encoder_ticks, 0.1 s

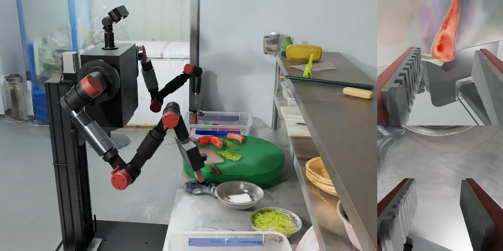R joints 131 -80 -83 -105 18 129 -23, 409 -330 144, 31 14 -94, 42 -91 0, 29. L joints -99 -69 93 -123 -53 120 -27, 322 378 85, -3 -37 -93, -8 -92 37, 32. Camera 527 -1774 875, -10 93 -34, 99 11 0
3534,1136,1109,853,2256,3511,1792,29,918,1263,3112,643,1449,3417,1736,32

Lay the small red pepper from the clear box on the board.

3534,1136,1109,853,2256,3511,1792,28,922,1262,3114,643,1454,3417,1734,32
